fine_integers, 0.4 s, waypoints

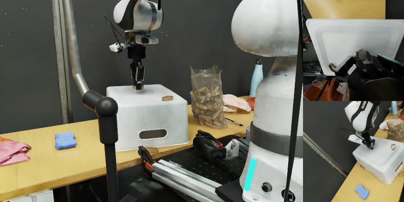R 614 15 187, 0 -1 -100, 97 -23 0, 34. Camera -262 457 372, 84 -49 -25, -50 -86 0
61407,1461,18690,24611,19464,-88,3404

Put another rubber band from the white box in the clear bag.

58118,-4773,27633,22428,20992,730,5
